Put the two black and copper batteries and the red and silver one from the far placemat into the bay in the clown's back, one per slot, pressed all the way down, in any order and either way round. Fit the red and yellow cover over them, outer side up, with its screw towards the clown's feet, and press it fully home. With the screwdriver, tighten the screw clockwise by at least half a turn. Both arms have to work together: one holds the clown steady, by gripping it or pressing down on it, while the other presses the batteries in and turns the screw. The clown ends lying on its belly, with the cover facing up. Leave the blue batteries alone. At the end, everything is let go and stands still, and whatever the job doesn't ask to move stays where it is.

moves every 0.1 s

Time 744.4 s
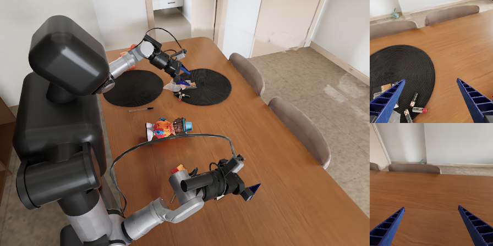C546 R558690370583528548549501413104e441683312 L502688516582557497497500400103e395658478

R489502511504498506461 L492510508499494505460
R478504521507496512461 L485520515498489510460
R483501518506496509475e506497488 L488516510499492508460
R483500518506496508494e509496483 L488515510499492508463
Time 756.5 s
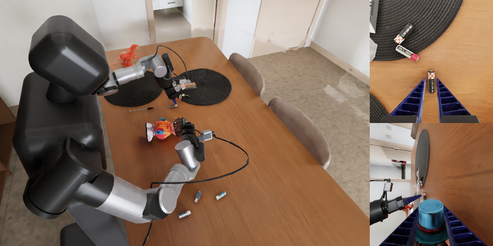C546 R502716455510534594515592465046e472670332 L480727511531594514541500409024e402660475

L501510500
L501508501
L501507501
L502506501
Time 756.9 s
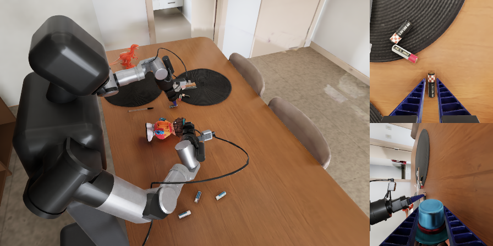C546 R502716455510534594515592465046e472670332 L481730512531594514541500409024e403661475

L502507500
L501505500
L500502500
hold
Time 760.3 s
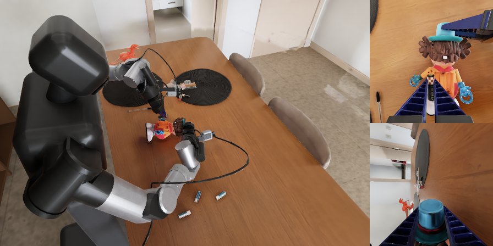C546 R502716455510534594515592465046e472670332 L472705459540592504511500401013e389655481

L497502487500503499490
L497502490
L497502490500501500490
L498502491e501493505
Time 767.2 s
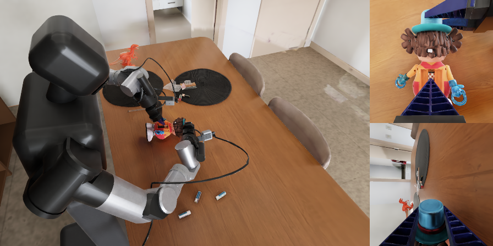C546 R502716455510534594515592465046e472670332 L469710453540592502508499400000e387655480

L500474521501489499500
L508485530501484498500
L510492534501481499500
L511492535501481499500e509489506
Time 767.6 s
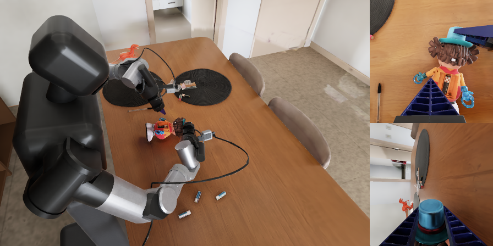C546 R502716455510534594515592465046e472670332 L471703465540591513530500405000e389652482

L511495534501482499500e509488507
L509497535501482500500
L508504533501481500500
L510509533501481499500
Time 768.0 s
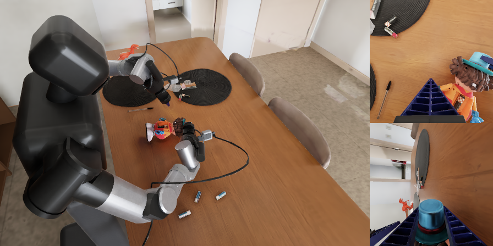C546 R502716455510534594515592465046e472670332 L475702479536590525554501416000e392650484

L509513532500481500500e511499500
L508514532500481500500e512497501
L508513533501482500500
L508514532500482500500
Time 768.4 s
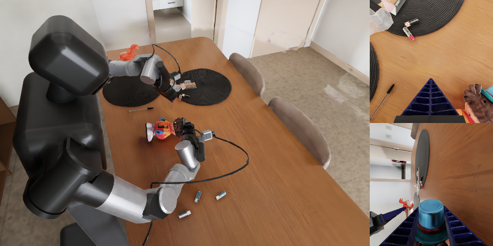C546 R502716455510534594515592465046e472670332 L479707493529590534575501434000e397650483

L509514532500481500500
L509514532501481500500
L509515531501481500500
L508515531500481499500
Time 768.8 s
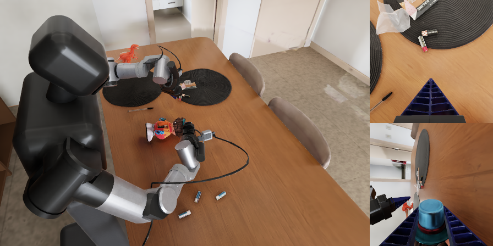C546 R502716455510534594515592465046e472670332 L482713506519589542590501457000e405652480

L507515528500483499500e521499494
L505514524500486500500
L505511518500489501500
L502507510500493500500
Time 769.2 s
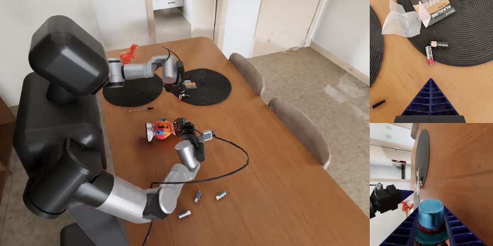C546 R502716455510534594515592465046e472670332 L485717516512589545597500475000e413652478

L502506508500494500500
L502507509500494500500
L503506508500494500500
L501505507501495500500
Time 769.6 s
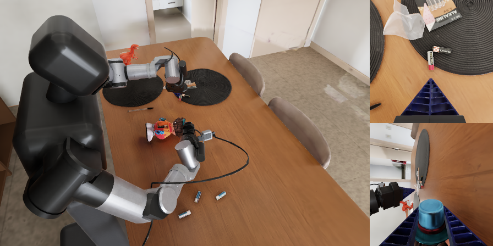C546 R502716455510534594515592465046e472670332 L485719519509589546598500482000e416652477

L501505506501496500500
L501505505500496500500
L502505506500496500500
L502505506500496500500
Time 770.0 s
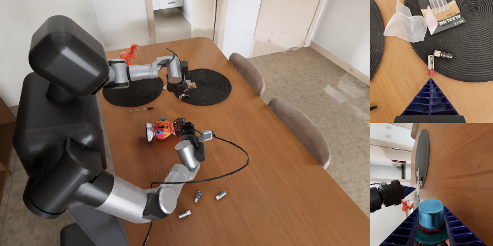C546 R502716455510534594515592465046e472670332 L486720522506588547599499487000e419651476

L500503503
hold
hold
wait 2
L501507511500500501523
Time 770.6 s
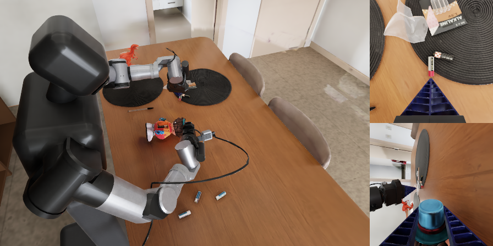C546 R502716455510534594515592465046e472670332 L486721523506588546599500488003e420651475

L503511520500501501523
L502510522500500500516
L502508517
L501505510
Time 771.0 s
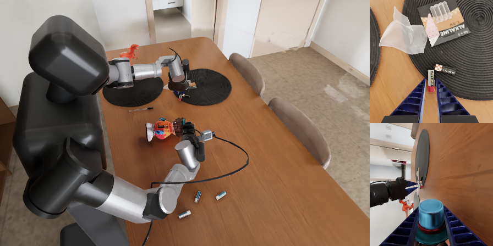C546 R502716455510534594515592465046e472670332 L487724531506588547599500488022e425649473

L500507504
L500510501
L500511500
L500508501
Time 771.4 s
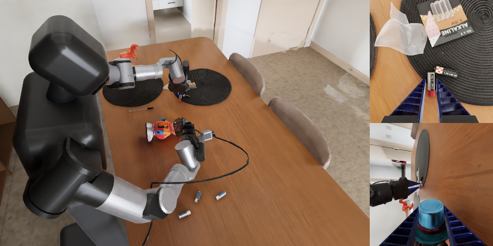C546 R502716455510534594515592465046e472670332 L487728531506588546599499488022e427649472

L500507501
L500507501
L501508501
L500505500
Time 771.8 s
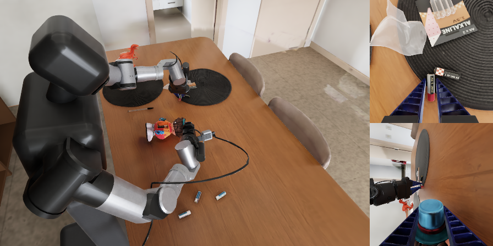C546 R502716455510534594515592465046e472670332 L487731532506588546599499488022e429649471

hold
hold
hold
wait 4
L500500501500500500492
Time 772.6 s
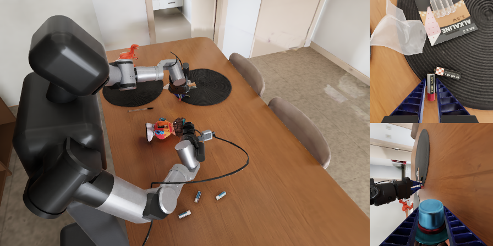C546 R502716455510534594515592465046e472670332 L487731532506588546599500488021e429649471

L500500501500500500492
L500500500500500500487
L502499500500500500489
L501500500500500500490
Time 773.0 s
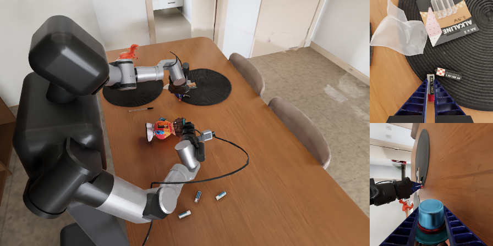C546 R502716455510534594515592465046e472670332 L487731532506588547599500489013e429649471

L501500499500500500495
L501501499500500500495
L500492499500500500495
L500481500
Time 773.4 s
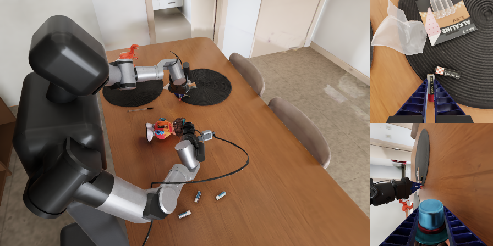C546 R502716455510534594515592465046e472670332 L487729531505588547599500488013e427649472

L500468497500503499490
L498461491500505499490
L496469481502511498490
L496480471503517497490
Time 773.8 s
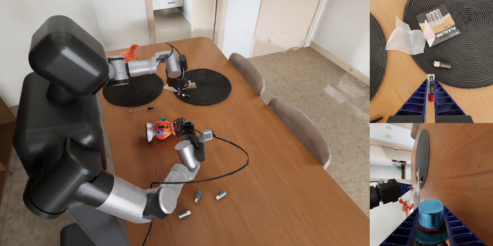C546 R502716455510534594515592465046e472670332 L486716526512587547597499477013e417649478

L495493478501512498490
L496491479501511498490
L494488473502514498490
L495492479501511498490
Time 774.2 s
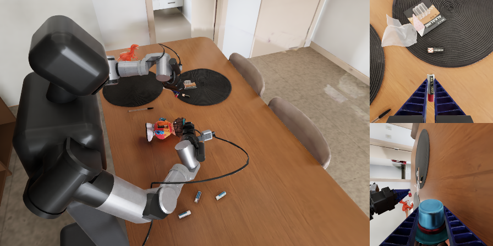C546 R502716455510534594515592465046e472670332 L484712516523586546591497460013e404650482

L495491479501511498490
L493487473502515498490
L495491479502511498490
L495491480502511498490
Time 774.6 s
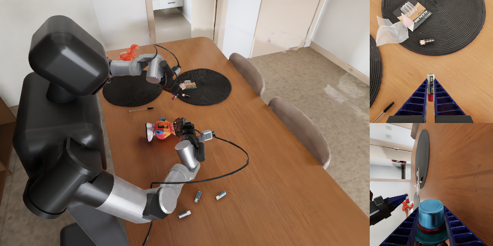C546 R502716455510534594515592465046e472670332 L482708507532584543583496445013e396649484

L494488473502515497490
L495491480501512498490
L494491479501512499490
L494487473502515498490e480497501
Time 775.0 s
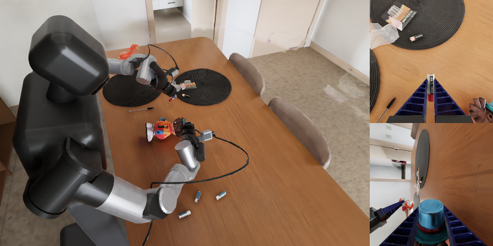C546 R502716455510534594515592465046e472670332 L480704497542582538571496430013e389647485

L496491479501511498490e486500500
L495492479501511498490
L493490472502515497490
L494493479502511498490
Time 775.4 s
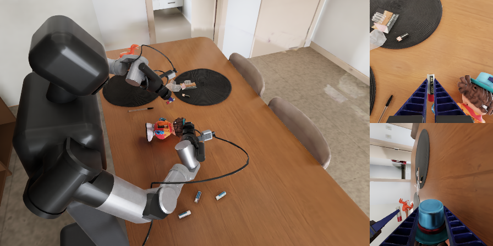C546 R502716455510534594515592465046e472670332 L478701487551580531557495418013e382645485

L494497479502511499490
L493496472502516498490
L494498480501511498490
L494502480501510498490
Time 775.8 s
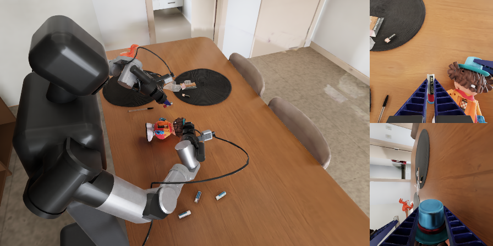C546 R502716455510534594515592465046e472670332 L476700477559578522540496408013e376642485

L493504471502515498490
L493504478502511499490
L494504481502509499490
L495504478501511498490
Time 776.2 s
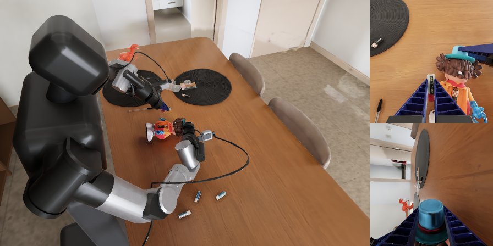C546 R502716455510534594515592465046e472670332 L474701468563576515526498403013e372642485

L493505476501511499490
L495503488501506500490
L497502489500506499490
L497503490501506499490e494502497
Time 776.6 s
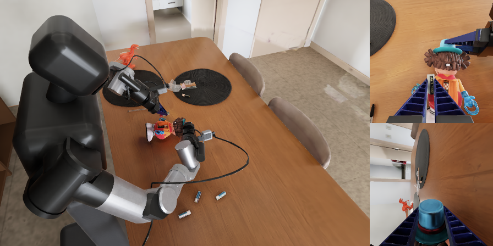C546 R502716455510534594515592465046e472670332 L473703462566575509515499401013e370641484

L496503490501505499490e495504497
L497502490500504500490
L498502492500504500490
L499501493501504499490
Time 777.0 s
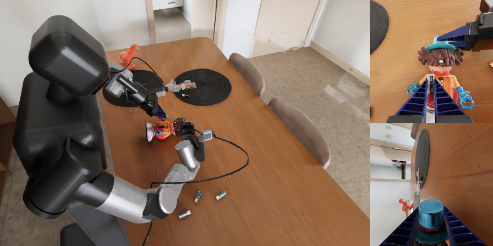C546 R502716455510534594515592465046e472670332 L472703459567574505509499400013e368642484

L498501493501504499490
L497502492500504500490
L498501495
L499501498
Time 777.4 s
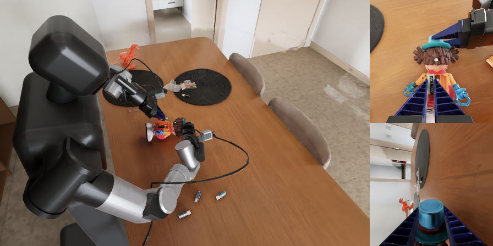C546 R502716455510534594515592465046e472670332 L471704456567574503505499400013e368642483

hold
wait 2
L501505501
L501510501
L501511501500501500490
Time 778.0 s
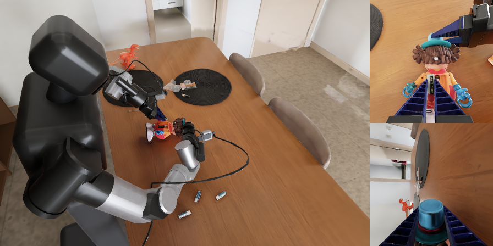C546 R502716455510534594515592465046e472670332 L472706456567574503504500400013e368643483

L501509500
L501508501
L501508500
L502507501
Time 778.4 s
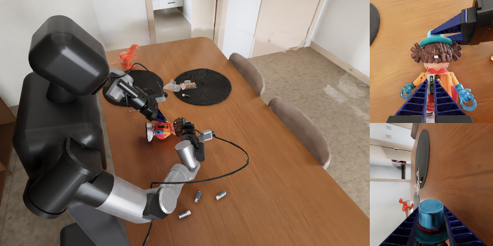C546 R502716455510534594515592465046e472670332 L472710456567574502504500400013e368645482

L501506501
L501503501
hold
hold
hold
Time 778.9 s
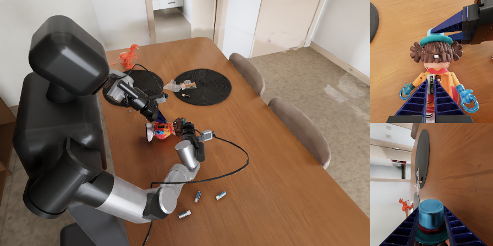C546 R502716455510534594515592465046e472670332 L472711456567574502504500400013e368645481

L500500501500501500514
L500500500500501500508
L500500501500500500506
hold
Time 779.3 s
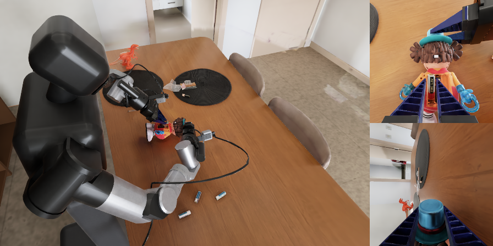C546 R502716455510534594515592465046e472670332 L472711456567574502503500400021e368645482

hold
hold
L500494500
L500489500500500501500
L501490500500500507500
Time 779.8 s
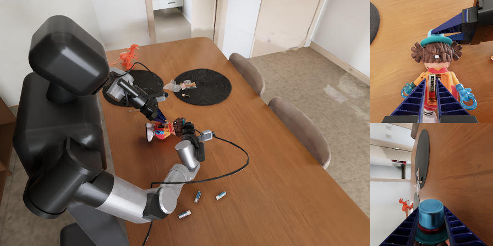C546 R502716455510534594515592465046e472670332 L471709456565576502504499400021e370644483

L503493499500499512500
L506494501500499514500
L506495500500499514500
L506496501501500507500
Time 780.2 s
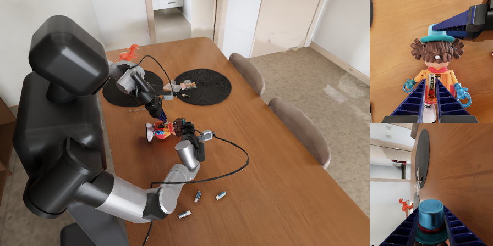C546 R502716455510534594515592465046e472670332 L473707456549587502506499400021e383643487

L504497500
L500500500
hold
hold
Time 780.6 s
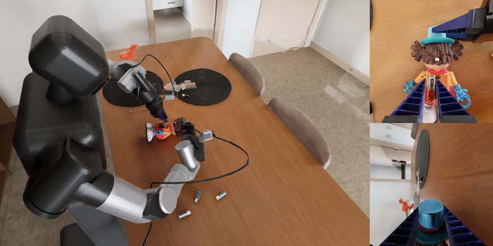C546 R502716455510534594515592465046e472670332 L473707456549587502506499400021e384643487

L500502500500500500478
L500504500500500500478
L497507499500500500491
L493510499
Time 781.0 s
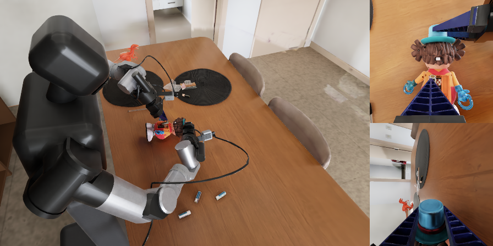C546 R502716455510534594515592465046e472670332 L473708457549587503506500400000e384643486

L493508498
L492508498
L490509498
L488511498
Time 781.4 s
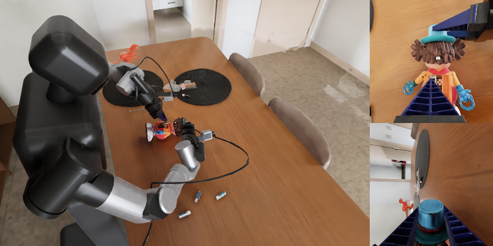C546 R502716455510534594515592465046e472670332 L473709457552586503505500400000e382643486

L487512498
L487515498499500503500
L487517498499499504500
L486519498499499505500
